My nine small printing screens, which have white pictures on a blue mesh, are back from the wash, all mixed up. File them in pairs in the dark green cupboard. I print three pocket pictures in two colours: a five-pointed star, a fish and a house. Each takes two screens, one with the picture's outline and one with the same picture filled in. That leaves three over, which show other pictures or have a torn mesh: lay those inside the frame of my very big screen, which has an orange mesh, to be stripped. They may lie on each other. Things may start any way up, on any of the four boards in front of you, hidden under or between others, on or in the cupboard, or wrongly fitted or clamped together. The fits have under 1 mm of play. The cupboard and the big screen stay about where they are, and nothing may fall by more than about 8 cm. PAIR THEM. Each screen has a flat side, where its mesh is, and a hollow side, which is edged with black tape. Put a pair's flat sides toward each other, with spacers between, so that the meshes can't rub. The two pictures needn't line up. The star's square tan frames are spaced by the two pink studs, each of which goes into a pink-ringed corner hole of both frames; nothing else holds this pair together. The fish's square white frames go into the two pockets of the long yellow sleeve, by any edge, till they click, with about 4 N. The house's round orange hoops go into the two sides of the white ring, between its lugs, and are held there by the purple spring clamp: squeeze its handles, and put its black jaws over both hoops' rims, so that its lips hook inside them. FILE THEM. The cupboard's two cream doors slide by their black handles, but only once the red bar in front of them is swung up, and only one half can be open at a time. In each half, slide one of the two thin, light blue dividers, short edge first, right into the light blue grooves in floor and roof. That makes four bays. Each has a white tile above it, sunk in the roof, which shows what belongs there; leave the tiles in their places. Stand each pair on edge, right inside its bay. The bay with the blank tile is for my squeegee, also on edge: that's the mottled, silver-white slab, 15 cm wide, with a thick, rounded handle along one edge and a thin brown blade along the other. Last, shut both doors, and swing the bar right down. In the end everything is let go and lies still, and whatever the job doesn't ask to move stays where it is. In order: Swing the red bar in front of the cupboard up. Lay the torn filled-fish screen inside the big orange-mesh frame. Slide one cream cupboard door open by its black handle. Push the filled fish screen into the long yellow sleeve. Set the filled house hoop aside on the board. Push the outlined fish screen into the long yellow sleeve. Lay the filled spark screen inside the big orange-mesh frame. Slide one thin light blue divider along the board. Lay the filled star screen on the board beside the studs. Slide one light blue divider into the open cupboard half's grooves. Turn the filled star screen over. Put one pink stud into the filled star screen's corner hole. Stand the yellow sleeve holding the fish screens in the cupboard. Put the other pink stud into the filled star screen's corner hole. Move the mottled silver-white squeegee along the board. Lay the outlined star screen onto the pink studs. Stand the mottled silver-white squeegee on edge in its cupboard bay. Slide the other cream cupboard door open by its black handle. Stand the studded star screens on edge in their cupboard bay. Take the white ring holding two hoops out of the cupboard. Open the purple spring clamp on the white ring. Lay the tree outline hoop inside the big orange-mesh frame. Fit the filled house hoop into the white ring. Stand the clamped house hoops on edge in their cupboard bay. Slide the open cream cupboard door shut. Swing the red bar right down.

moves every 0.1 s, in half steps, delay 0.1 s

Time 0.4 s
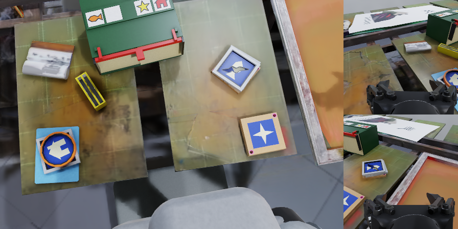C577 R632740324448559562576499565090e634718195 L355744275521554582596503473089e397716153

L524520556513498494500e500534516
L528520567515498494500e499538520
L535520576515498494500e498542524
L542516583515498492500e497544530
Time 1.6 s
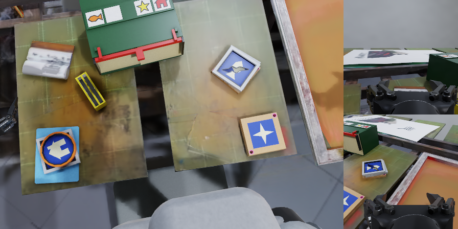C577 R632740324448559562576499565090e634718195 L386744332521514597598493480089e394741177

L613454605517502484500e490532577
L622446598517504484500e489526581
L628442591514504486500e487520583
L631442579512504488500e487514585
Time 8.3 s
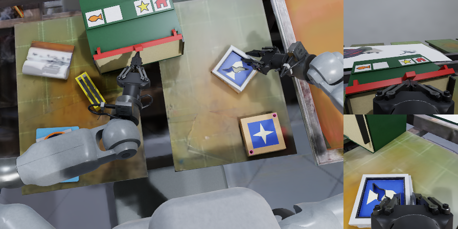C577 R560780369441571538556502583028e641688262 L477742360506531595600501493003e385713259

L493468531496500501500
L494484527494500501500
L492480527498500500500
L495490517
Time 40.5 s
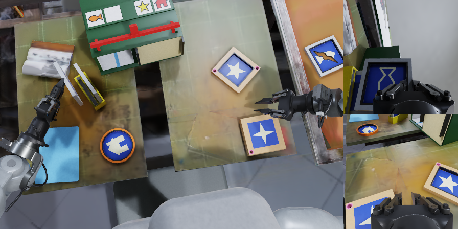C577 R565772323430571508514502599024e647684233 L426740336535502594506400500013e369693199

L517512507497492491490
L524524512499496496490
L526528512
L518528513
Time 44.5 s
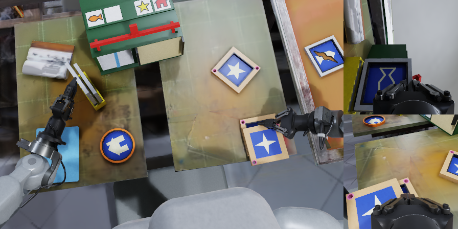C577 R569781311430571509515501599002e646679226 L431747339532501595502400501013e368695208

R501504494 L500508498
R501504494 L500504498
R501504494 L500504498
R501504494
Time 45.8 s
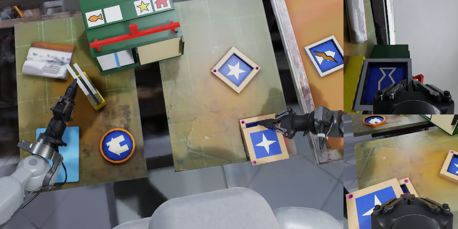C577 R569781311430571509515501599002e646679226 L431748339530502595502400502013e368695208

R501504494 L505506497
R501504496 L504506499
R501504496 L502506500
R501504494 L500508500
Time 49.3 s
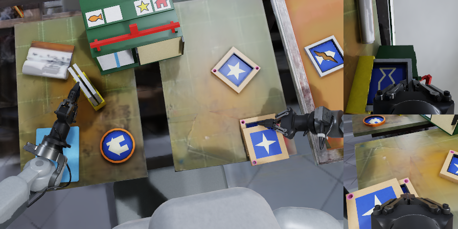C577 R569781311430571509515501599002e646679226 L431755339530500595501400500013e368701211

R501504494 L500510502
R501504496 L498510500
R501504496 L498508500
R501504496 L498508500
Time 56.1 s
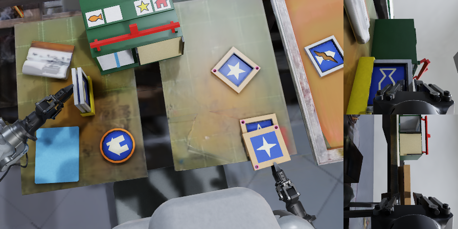C577 R581782282461503592499400503031e608707161 L428755335571499570500400498024e368702217

R496498512
R496498510
R497500508
R499500504
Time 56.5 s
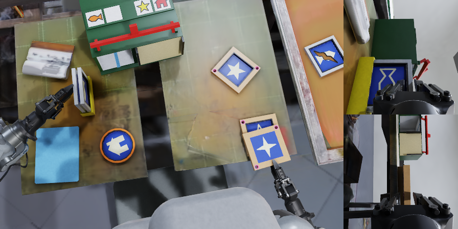C577 R580782284461503592499400503031e608708161 L428755335571499570500400498024e368702217

hold
hold
hold
R500500502500500500469
R500500500500500500469
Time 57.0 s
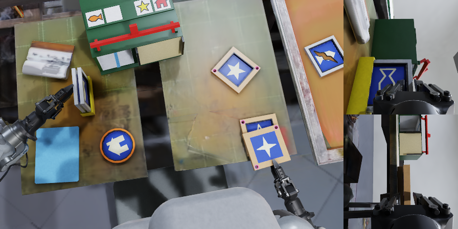C577 R580782284461503592499400503025e608708161 L428755335571499570500400498024e368702217

R500500500500500500481
R500500500500500500487
R500500500500500500487
R500500500500500500487
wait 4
R500482500 L481500493500500500540
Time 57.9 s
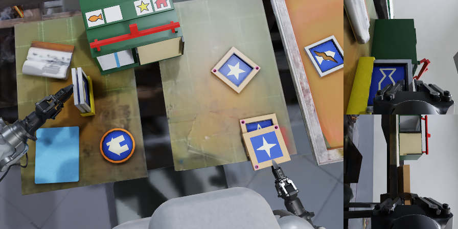C577 R580782284461503592499400503014e608707161 L428755335571499570500400498024e368702217

R502462500 L460498486500500500540
R517456509492500499490 L451504490499500504540
R530464517486502500490 L456510499499502506523
R558466533484504500490 L458522522500508514511
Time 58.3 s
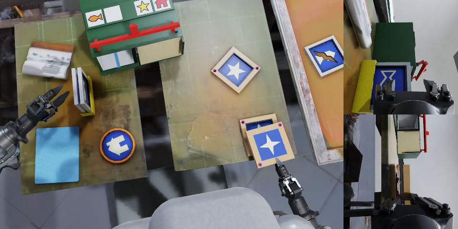C577 R582776285462506592500400506014e610701161 L421755333572499569501400498069e368701216

R581470549482504499490 L457532540499512522500
R598474562482506497490 L454536551497510532500
R603478567483506495490 L451540553496508542500
R605480567483506493490 L458536546494508550500e504472541
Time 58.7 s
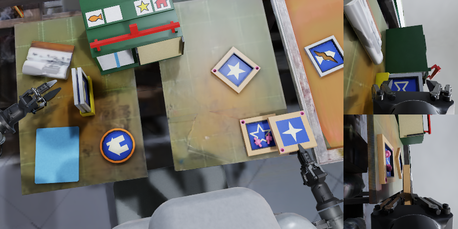C577 R600771296467519593501402520014e616692165 L414762340576515563519402500076e369702224

R609484568483508493490 L468536539494506554500e501464531
R611488568485508494490 L476532527494504554500
R611490570485508494490 L487528518492504553500
R605494567485506494490 L495522509490502551500
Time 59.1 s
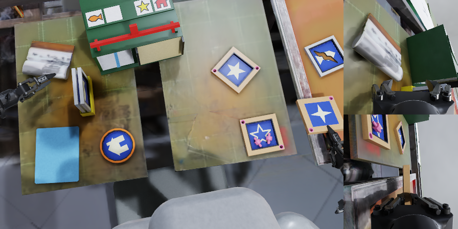C577 R626769311476533591501406534014e625686174 L406772348563551558560420505076e369695228

R597496564485506494490 L501518504491502547500
R577500548487504492490 L507514497491502545500e498464498
R556502533491502491490 L509512493489500545500e500462502
R530516517495500495490 L511514483487500543500
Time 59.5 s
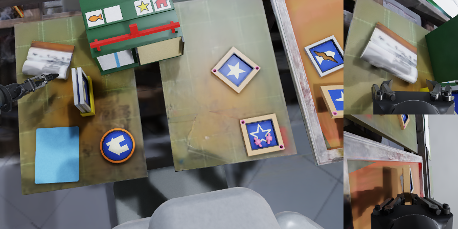C577 R642769321481542589498409542014e632684183 L404777348540575553584447511076e369690227

R513526506 L515512480488502541500
R504532501 L514512474486502540500
R502532500 L519508469484502540500
R502518502 L520506452482504540500e508458526
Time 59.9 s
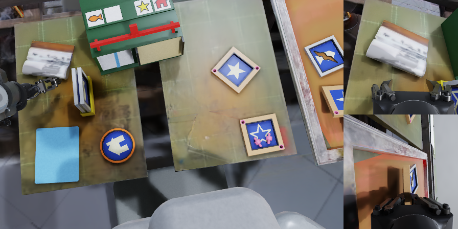C577 R643775322481543588497410543014e634685186 L404780343513588545596477517076e369684229

R502504502 L519504442480506537500e512450528
L515498419477508531500
L517492403476512523500
Re503490507 L514488407480514509500
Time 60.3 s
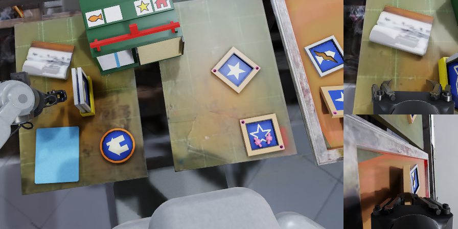C577 R643776322481543588497410543014e635686187 L407780330496595532599499514076e371676232

Re503490507 L507486414484514501500
L494490436488508500500
L495494457492506499500e523438495
L495500477e514466500
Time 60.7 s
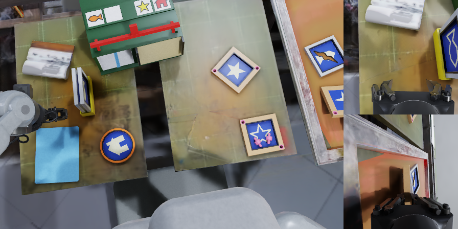C577 R643776322481543588497410543014e635685188 L409777315498598522600500505076e375659230

L493502491
L499502496
hold
hold
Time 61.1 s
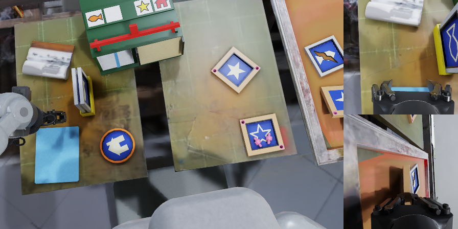C577 R643776322481543588497410543014e635685188 L408777314498598522600501505076e376656230

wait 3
R500500500500500498533 L498522498
R500500500500500498533 L499542496
R498504500496500499527 L502552490498498500500e516488541
R498508498494500501509 L499552494e523478548
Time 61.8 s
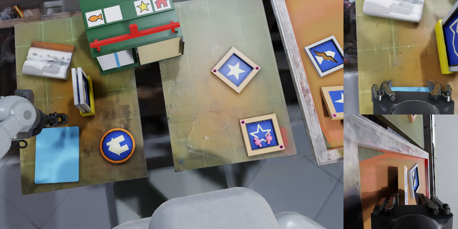C577 R644776322481544588496410544041e635685188 L409782313498598522600501505076e377657233

R496508497490500500500 L493532493
R497510495486500498500 L495514493
R495514493478498497500 Le521472519
R497518491472498498500 Le528464527
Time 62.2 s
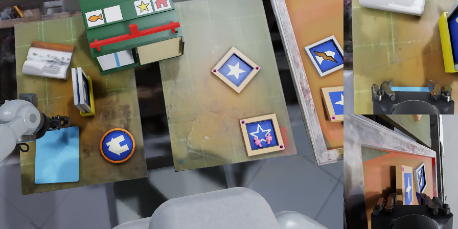C577 R644779320482552584496415552045e635682189 L409788312498598521600501506076e380654238

R495514493476498498500 L492498501
R493512495480498497500 L494500499
R496506489488498498500 Le523474520
R496498487 Le532464527
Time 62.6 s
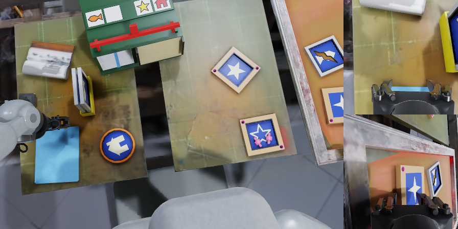C577 R644782318483565574495424565045e636676192 L408788312498598521600501506076e382650241

R499492480 L496498499
R501484478
R502488486
R501486492 Le529472523
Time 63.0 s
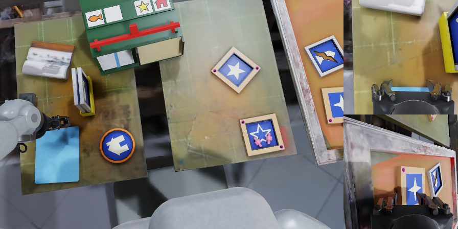C577 R644781315482566573495425566045e635674190 L408788312497598521600501506076e385647243

R497484493 Le531472525
R499484494
R499486494
R499486494
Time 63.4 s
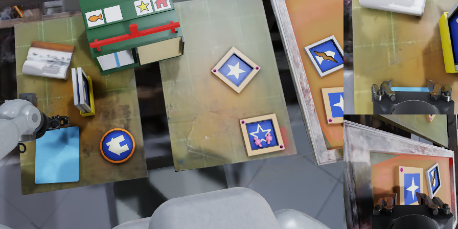C577 R644778314482566573495425566045e633672188 L408787312497598521600501506076e389644246

R499488494
R499488494 Le518484515
R499490496 Le518486515
R498494498
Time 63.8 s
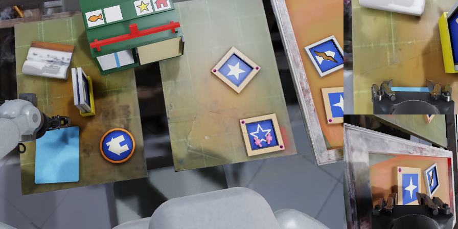C577 R644776313482566573495425566045e632671187 L408787312497598521600501506076e390643247

R498496498e499490504
Re499490504
hold
R496498501
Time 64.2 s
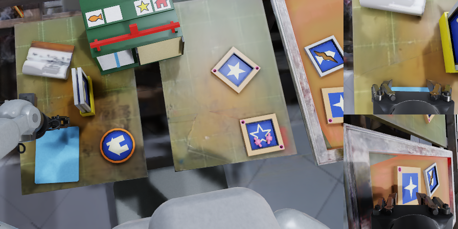C577 R645775312483566573495425566045e632670187 L408788312497598521600501506076e390642247

R495498503
hold
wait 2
L500504500
L500506500
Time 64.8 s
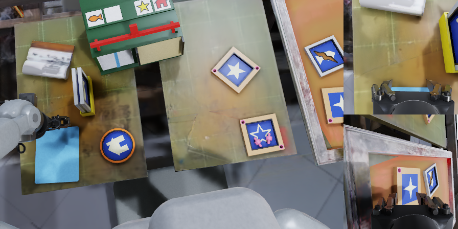C577 R644775313482566573495425566045e632670187 L408787312497598521600501506076e391642248

L500508498
L500508500
L500510500
L500510500
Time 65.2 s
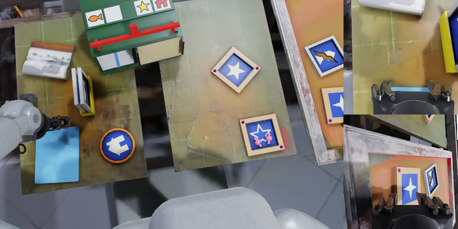C577 R644775313482566573495425566045e632670187 L408788312497598521600501506077e391642248

L500500500
L500500500
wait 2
L499502496
L498504490
L497504477
L499504465500498502500
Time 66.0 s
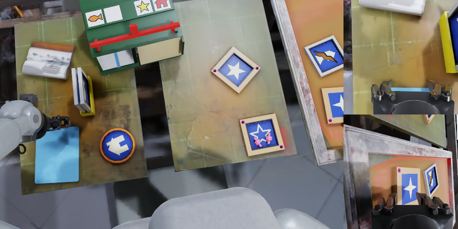C577 R644775313482566573495425566045e632670187 L408788312497598522600501506077e390642248

L500504460500496502500
L503504456498496500500
L503504456498494498500
L501504458e474510460
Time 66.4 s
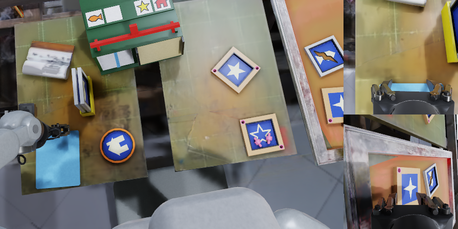C577 R644775313482566573495425566045e632670187 L408788306496597522600502509077e389642243

L501504456498496500500e473514455
L503504456498494500500
L505504470
L504504472
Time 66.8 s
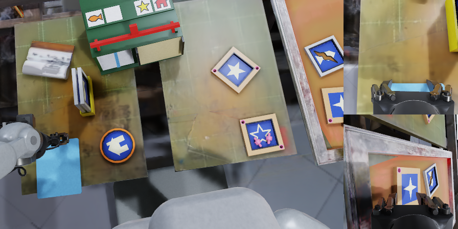C577 R644775313482566573495425566045e632670187 L407788299495597523599502512077e385643236

L505502470498498500500e479516466
L505504470e476522462
L505504483
L505504483498498498500
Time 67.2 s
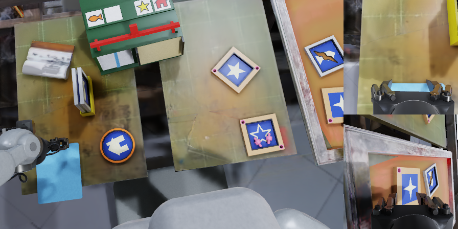C577 R644775313482566573495425566045e632670187 L408788295495597522599502513077e382645231

L503502480
L503504480
L503504480e485516477
L503504480498498500500e484520473
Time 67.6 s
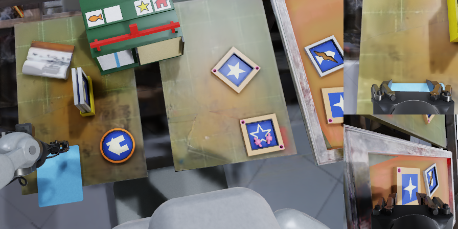C577 R644775313482566573495425566045e632670187 L408788293495597522599502514077e381645228

L505504483
L504504486
L502504490
L501504492
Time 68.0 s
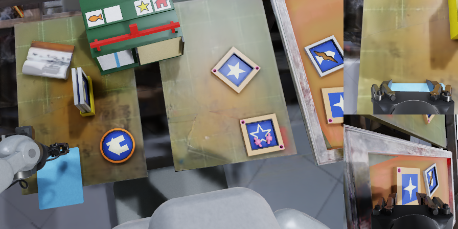C577 R644775313482566573495425566045e632670187 L408788291495597522599502515077e380647225

L501504492
L501504492
L501504492
L501502492
L501502492
L503504494
L503502496
L503502494
R483498505504506503487 L503502494
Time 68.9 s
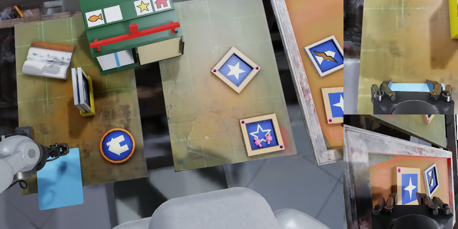C577 R644775313482566573495425566045e632670187 L408788291495597522599502515077e380647225

R468494511507512505487 L503502496
R437492516510520512491 L503502496
R424490521514526514500 L503502496
R394492532514530525500 L503502496
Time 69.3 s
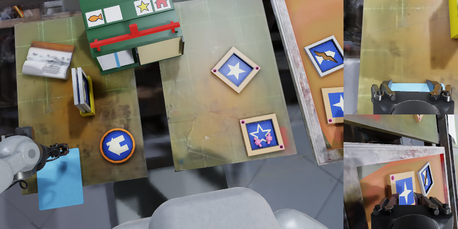C577 R637774316489560579505421561033e631672185 L408788291495597522599502515077e380647225

R382496540511536532500 L503502496
R370502555504532539500 L503502496
R367506564498526542500e534590540 L503502496
R371506573489516543500e543592563 L503502496
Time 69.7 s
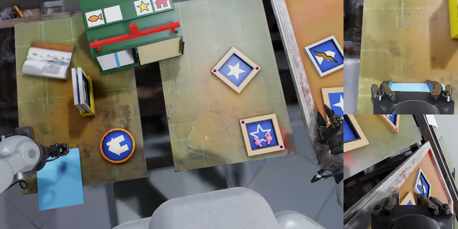C577 R617774325499556583539424552033e633683186 L408788291495597522599502515077e380647225

R374504580483510546500 L503502496
R389498588477504541500 L503502496
R393494589474498538500 L503502496
R404486596470494534500 L503502496
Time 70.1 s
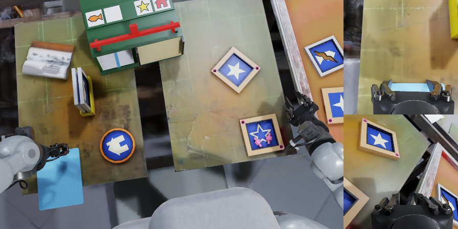C577 R592778340485569571567454559033e642697209 L408788291495597522599502515077e380647225

R405484601467490531500 L503502496
R411478602468486525500e514464684 L503502496
R419478595466484523500e496448680 L503502496
R435484577471486516500 L503502496
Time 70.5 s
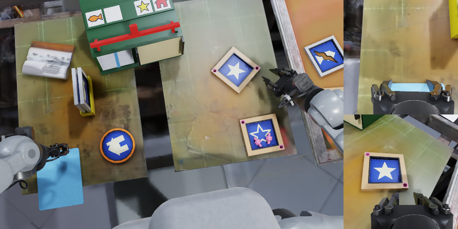C577 R575776355466579552569484570033e646697236 L408788291495597522599502515077e380647225

R450492563476488510500 L503502496
R466498539483492507500 L503502496
R481496529491496505500 L503502496
R492500513 L503502496
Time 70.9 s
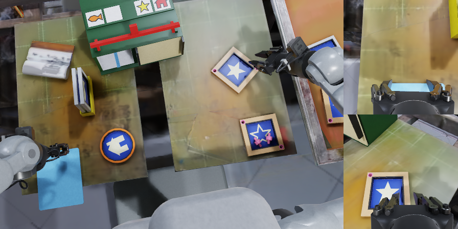C577 R565774365456582536565501576033e643690258 L408788291495597522599502515077e380647225

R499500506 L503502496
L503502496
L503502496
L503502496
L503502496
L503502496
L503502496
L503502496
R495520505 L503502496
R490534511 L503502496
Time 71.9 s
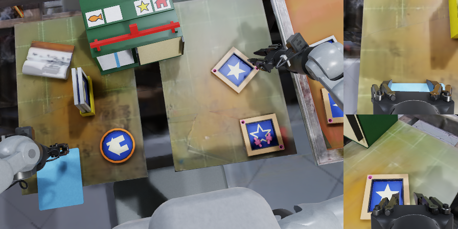C577 R565774367455582535564502577033e642689261 L408788291495597522599502515077e380647225

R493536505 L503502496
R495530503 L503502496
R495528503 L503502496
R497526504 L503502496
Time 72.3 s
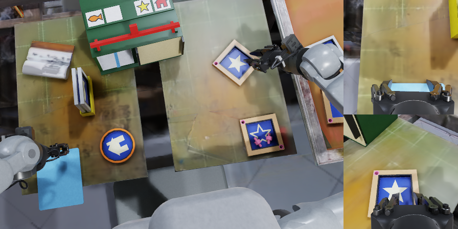C577 R563780368455582535564503577033e641689264 L408788291495597522599502515077e380647225

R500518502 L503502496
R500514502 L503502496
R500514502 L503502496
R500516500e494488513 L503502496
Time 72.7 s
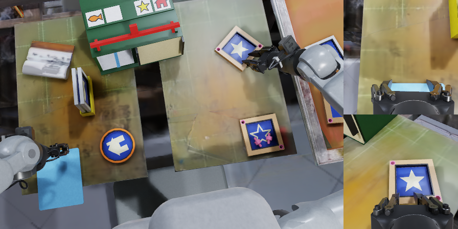C577 R562783369455582535564503577033e640688266 L408788291495597522599502515077e380647225

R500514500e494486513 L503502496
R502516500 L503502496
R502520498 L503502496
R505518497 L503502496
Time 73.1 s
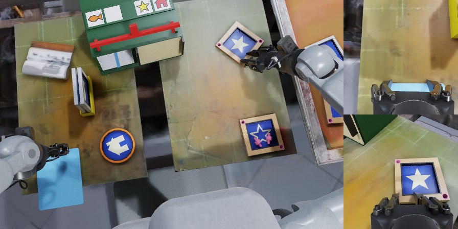C577 R561784370454581536564503577033e639687268 L408788291495597522599502515077e380647225

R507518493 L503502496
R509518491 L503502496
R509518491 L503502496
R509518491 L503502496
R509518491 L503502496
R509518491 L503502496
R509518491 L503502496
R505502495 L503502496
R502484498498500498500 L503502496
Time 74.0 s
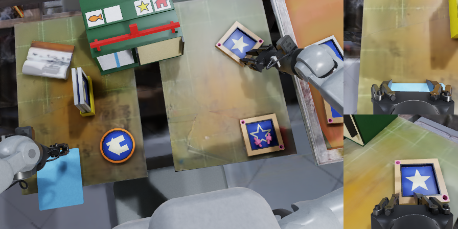C577 R561784370454581536564502577033e639686268 L408788291495597522599502515077e380647225

R505480509 L503502496
R503476523 L503502496
R513486549502498500500 L503502496
R518490564 L503502496
